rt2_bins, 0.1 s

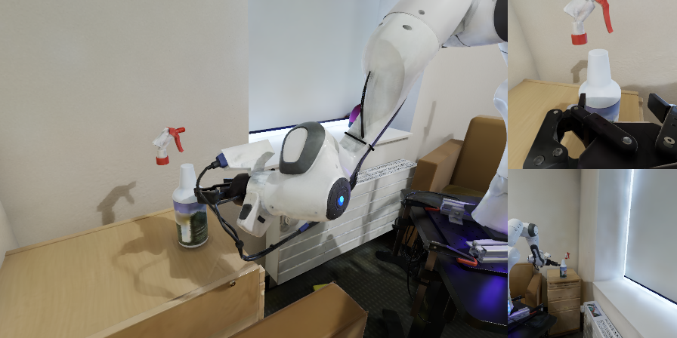R 768 224 188, 86 -43 -26, -46 -88 -7, 88. Camera 509 762 486, 24 -89 -39, -97 -26 0

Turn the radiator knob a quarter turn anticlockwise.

0 119 109 114 134 123 123 0
